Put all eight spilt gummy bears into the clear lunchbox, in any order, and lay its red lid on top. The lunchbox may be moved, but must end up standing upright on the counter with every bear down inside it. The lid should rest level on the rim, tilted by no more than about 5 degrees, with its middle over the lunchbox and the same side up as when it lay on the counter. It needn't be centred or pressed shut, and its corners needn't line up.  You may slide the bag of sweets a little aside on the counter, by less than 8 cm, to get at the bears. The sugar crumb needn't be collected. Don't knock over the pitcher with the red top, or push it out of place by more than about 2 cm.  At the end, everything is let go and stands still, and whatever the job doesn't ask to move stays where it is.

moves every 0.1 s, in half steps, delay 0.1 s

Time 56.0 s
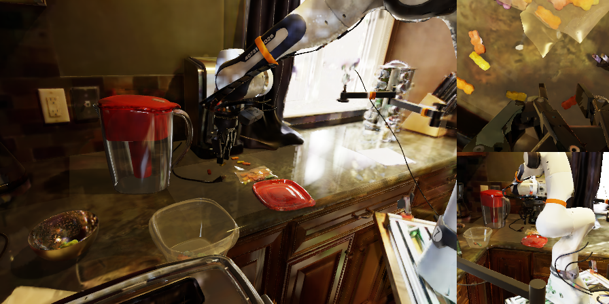C522 R498590449496600499460497409040e586471386

R468502497502446510506
R467502499502444510505
R467504499502444510500
R467504502502448510500
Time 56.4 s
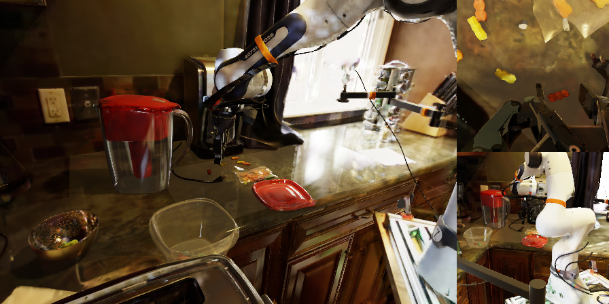C522 R495589448493600498486497401046e587471387

R467506502504452508500
R471508504502460507500
R471512504502462507500
R469514506502462507500
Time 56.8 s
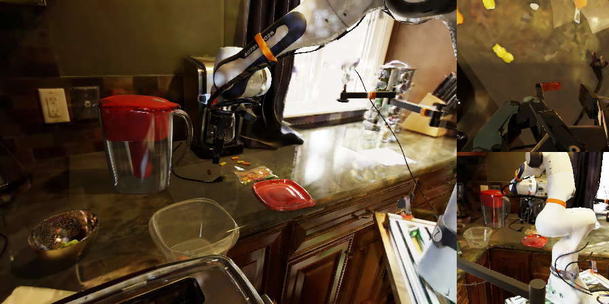C522 R492588447489599497510498400047e587471387

R469514506504464508500
R475516508503476505500
R480516509502486504500
R484514510502492501500
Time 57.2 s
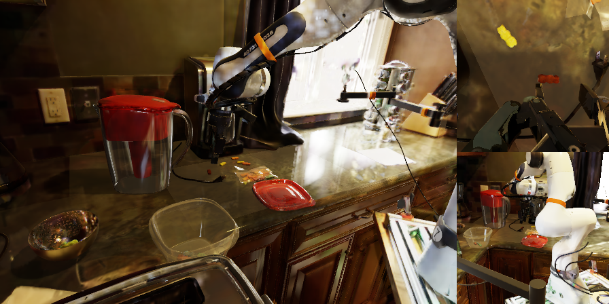C522 R490588446487599496524499403047e587471388

R485514508
R487514510
R487514510
R488514508
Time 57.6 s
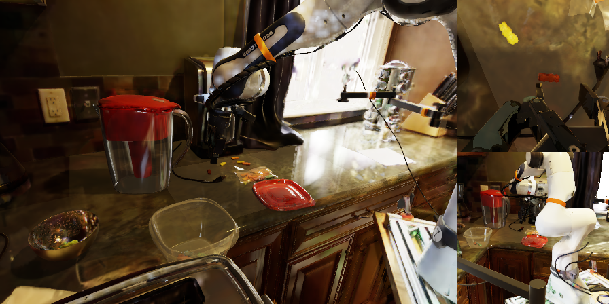C522 R489588446487599496527500404047e587471388

R491510508
R493506505
hold
hold
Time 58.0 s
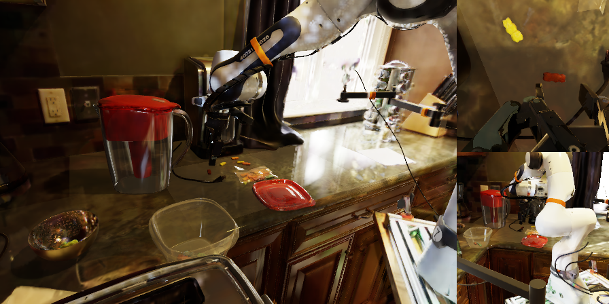C522 R487590447487599496527500404047e585473390

R503496500
R504496498
R504498498
R505498497
R505498497
R505498497
R505498497
R505498497
R503514497500510500500
R503526497500518500500
R500536497500524500500
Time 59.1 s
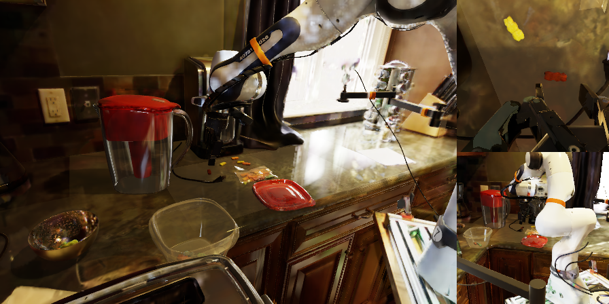C522 R487591447487599496526500404047e585474390

R498538499500526500500
R494532501500520500500
R494530501500514500500
R493526502501510498500
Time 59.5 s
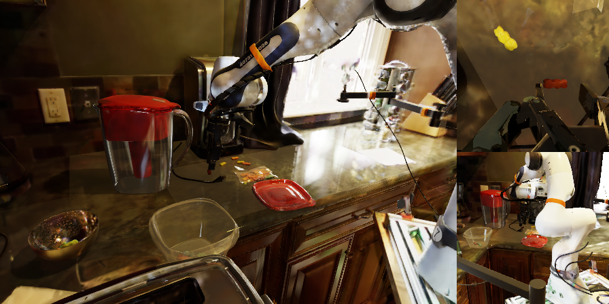C522 R488594447486599497518499402047e584474390

R495526503501508498500
R493526502503506500500
R493526502
R493526502
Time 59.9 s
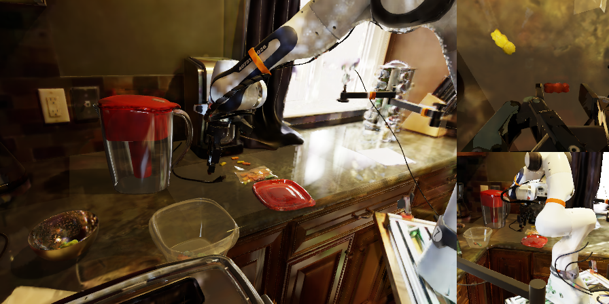C522 R488597447486599497516499401047e583475390

R494522501
R496516502
R496512502
R496510502
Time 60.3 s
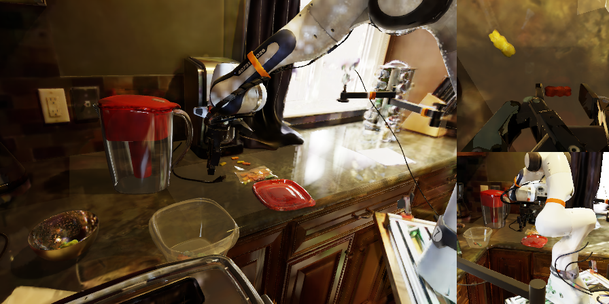C522 R488599447486599497516500401047e583476391

R496508502
R494508501
R496508499
R496508499
R497504500
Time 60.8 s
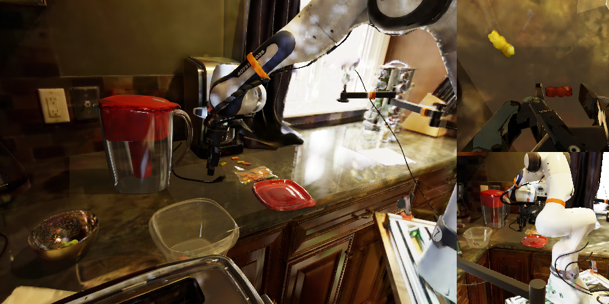C522 R487599447486599498515500401047e582476390

hold
hold
hold
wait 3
R499498502500500500460
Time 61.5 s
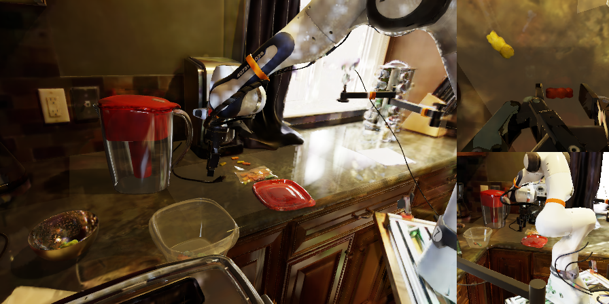C522 R487600447486599498514500401047e582477390

R499498502500500500460
R500500500498500499460
R500500500498500499467
R501500498498500499472
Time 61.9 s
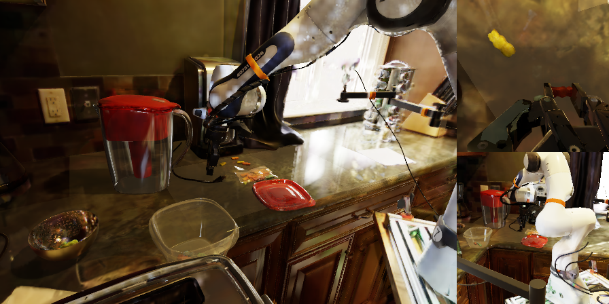C522 R487600447486599499514501401028e582477390

R501502498498500499472
R501502498498500499472
hold
hold
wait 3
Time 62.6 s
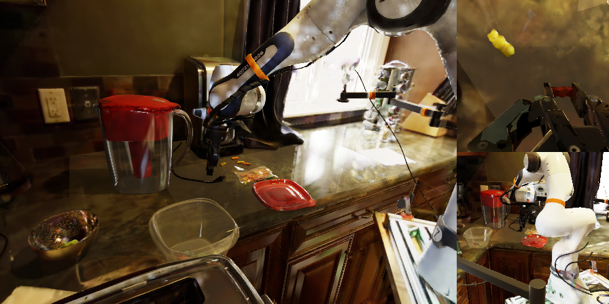C522 R487600447486599498514500401028e582477390

hold
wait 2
R505486497
R510472491
R517452483
